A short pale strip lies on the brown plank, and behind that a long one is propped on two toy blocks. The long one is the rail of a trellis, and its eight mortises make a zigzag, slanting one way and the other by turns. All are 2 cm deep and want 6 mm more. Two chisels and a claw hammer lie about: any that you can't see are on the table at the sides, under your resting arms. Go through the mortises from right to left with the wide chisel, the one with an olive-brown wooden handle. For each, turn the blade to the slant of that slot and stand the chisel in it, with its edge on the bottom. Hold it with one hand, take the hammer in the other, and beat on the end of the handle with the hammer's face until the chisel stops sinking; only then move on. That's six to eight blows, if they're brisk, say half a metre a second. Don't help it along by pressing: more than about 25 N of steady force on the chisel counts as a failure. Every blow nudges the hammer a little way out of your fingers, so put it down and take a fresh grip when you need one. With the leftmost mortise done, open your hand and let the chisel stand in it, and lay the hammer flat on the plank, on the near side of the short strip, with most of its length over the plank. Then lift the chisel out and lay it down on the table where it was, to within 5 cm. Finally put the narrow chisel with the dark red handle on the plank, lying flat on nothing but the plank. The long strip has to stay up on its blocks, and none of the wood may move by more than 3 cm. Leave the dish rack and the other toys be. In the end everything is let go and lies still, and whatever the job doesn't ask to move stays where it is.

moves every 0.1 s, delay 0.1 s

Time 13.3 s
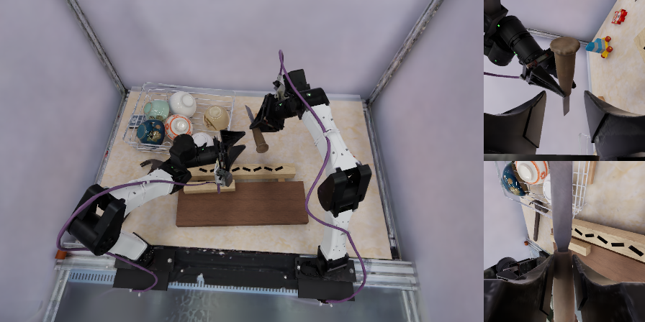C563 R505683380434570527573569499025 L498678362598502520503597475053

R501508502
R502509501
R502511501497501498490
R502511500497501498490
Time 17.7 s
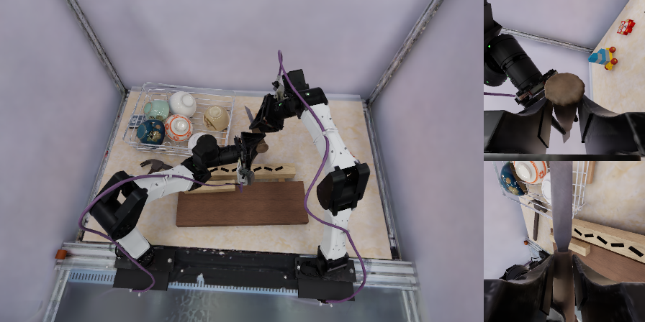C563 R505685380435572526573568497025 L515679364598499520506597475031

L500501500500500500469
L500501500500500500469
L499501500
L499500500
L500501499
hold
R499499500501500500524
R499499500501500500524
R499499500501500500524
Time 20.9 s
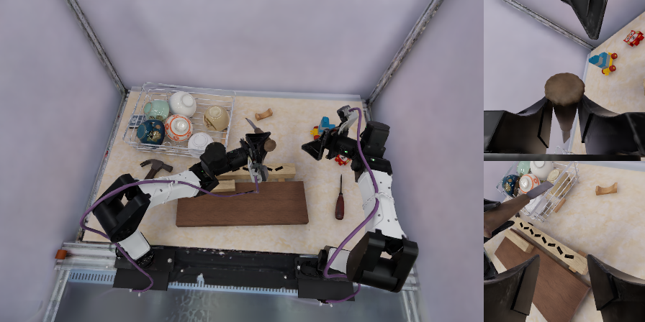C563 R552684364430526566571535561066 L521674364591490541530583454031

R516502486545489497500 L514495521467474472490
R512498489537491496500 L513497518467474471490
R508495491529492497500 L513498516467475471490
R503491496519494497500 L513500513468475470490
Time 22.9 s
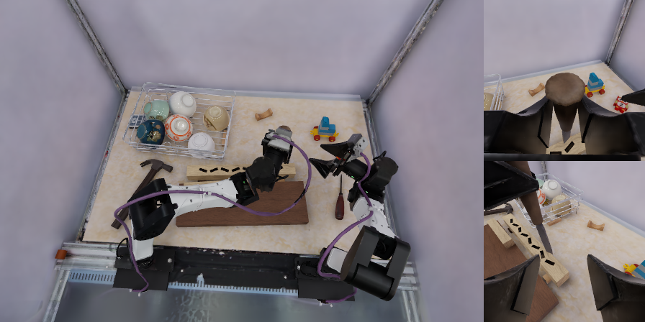C563 R556686358423500563563502577066 L530671367536490593593497464031

R500496501 L506518500497501501490
R500496501 L503510499
R500496501
R500497500 L500498499
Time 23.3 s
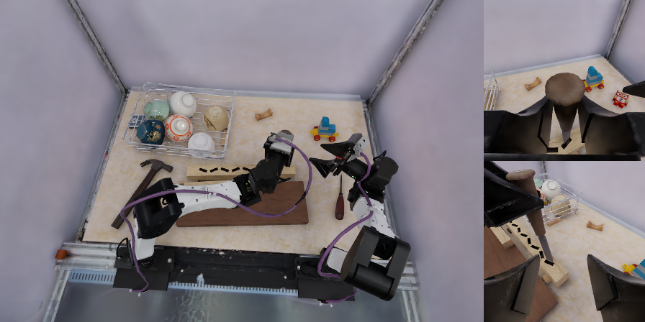C563 R556686359423499564564501577066 L532677367537493593593496463031

L499498500
L499498500
L499498500
L499498500
hold
L499498500
L499498500
L499497500
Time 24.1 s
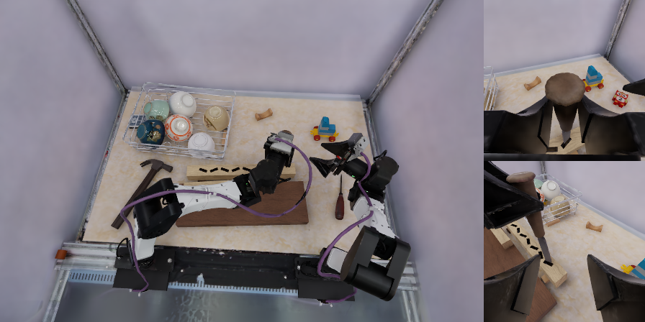C563 R556685359423499564564501577066 L532677367537494593593496463031

L499497500
L499497500
L500497500
L500497500
L499497499
L500497499
L500498499
L500500499
L501502499500500500490
L501504500500500501490
L502506500
L503509500499500502490
L503512501
L504515501499500503490
L505517501498500503490
L505517501498500503490
L505517501498500503490
L505517501499500503490
L505516501499500503490
L504515501
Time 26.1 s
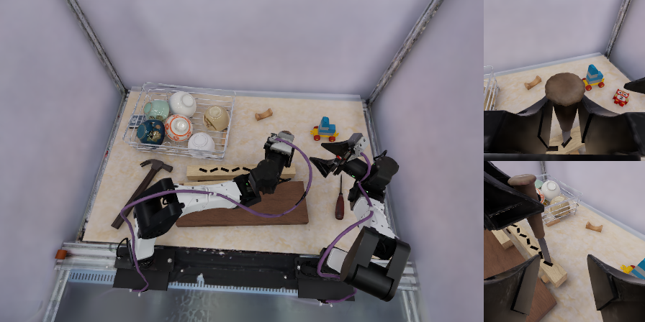C563 R556685359423499564564500577066 L532678367537495593593497463031

L503511501
L501503500
L500498500
L499496500
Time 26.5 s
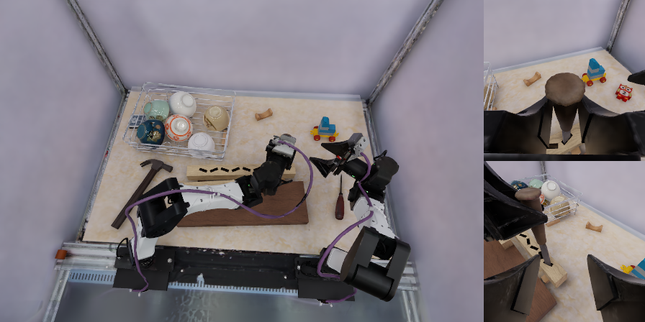C563 R556685359423499564564500577066 L533682367537497593593499463031

L499496500
L499496500
L499496500
L499496500
L499496500
L499496500
L499497500
L499497500
L499497500
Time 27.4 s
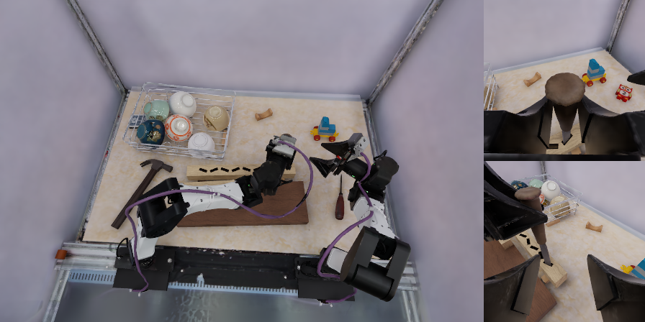C563 R556685359423499564564500577066 L533682367537496593593500463031

L499498500
hold
L500502501
L502505501499500501490
L502508501
L503511502
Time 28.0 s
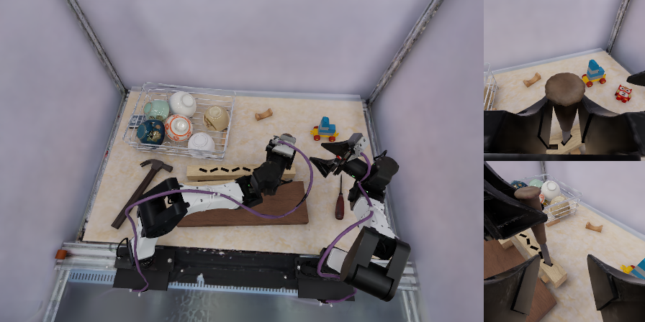C563 R556685359423499564564500577066 L533682367537496593593499463031

L504512502498500502490
L504513502498500503490
L504514503498500502490
L503514504497500502490
L502514507495500501490
L501513510493500500490
L500513513492500499490
L500510515491500498490
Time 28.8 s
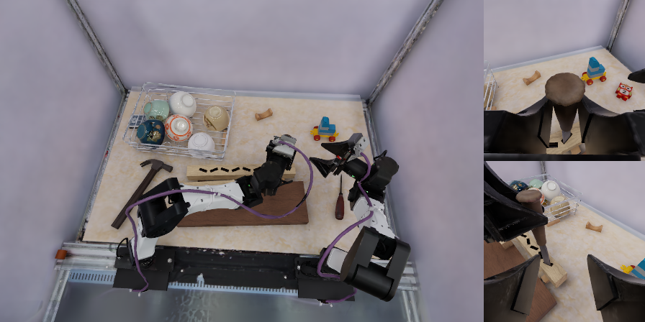C563 R556685359423499564564500577066 L533684367537499593593499463031

L499509516490500497490
L499508517490501497490
L499507514491501497490
L500507512492501498490
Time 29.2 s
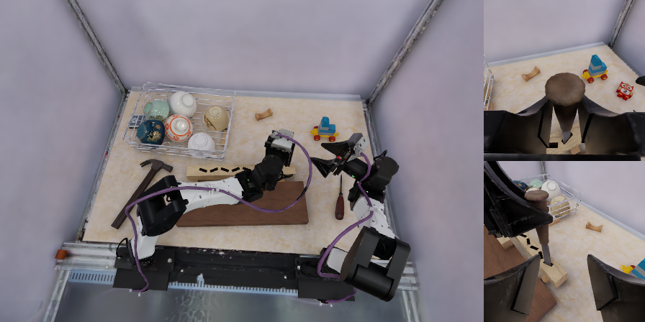C563 R556685359423499564564500577066 L532685371537505593593495464031

L500505508494501498490
L501503506495501498490
L501502505496500499514
L501502505497500499513
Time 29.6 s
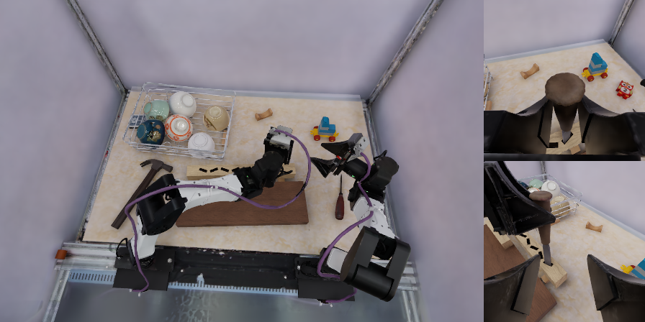C563 R556685359423499564564500577066 L532686372537507593593493464031

L501502504497500499512
L500506504497500500500
L499509503496501502500
L499510502497500503500
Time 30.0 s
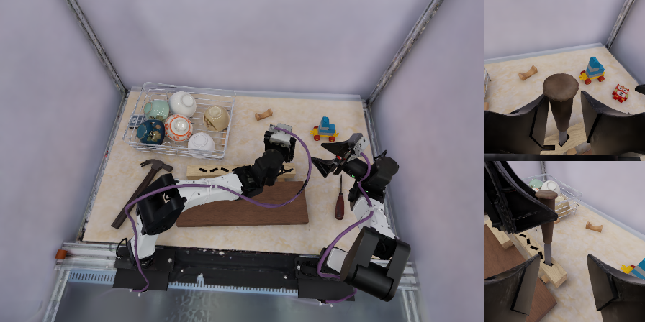C563 R556685359423499564564500577066 L532684373537506593593490464043

L500510501497501503500
L500509499498501503500
L501507499
L500505499500500501526
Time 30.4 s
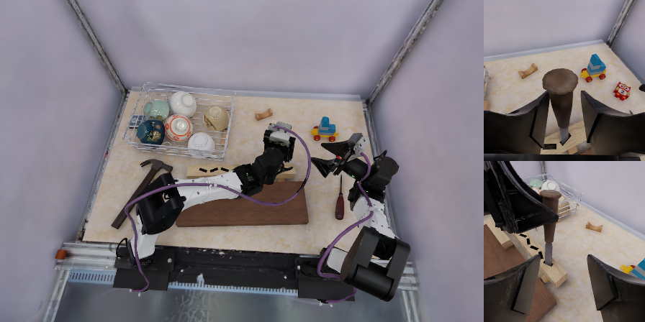C563 R556685359423499564564500577066 L532685373537509592593491463043

L500503499500500501527
L497502493500499500520
L495501486
L488500469
